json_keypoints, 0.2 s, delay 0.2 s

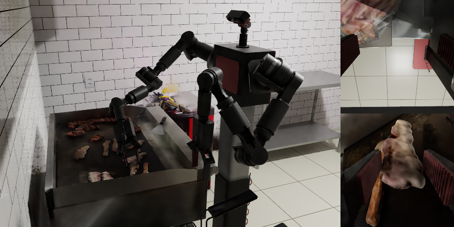R 559 135 42, -2 83 -56, 88 -26 -40, 50. L 376 464 135, 2 -1 -100, 1 -100 1, 86. Camera 845 1408 756, -32 -88 -34, -94 35 0
{"right": {"points": [560.9, 35.9, 110.3, 528.2, 144.1, 56.7, 589.9, 125.8, 28.3]}, "left": {"points": [374.0, 464.7, 255.3, 376.5, 411.1, 135.8, 375.7, 516.7, 135.0]}}

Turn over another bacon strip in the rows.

{"right": {"points": [560.1, 28.9, 113.2, 551.2, 150.6, 87.8, 566.1, 120.7, 29.1]}, "left": {"points": [372.3, 463.8, 253.6, 375.0, 409.9, 134.1, 374.1, 515.5, 133.1]}}
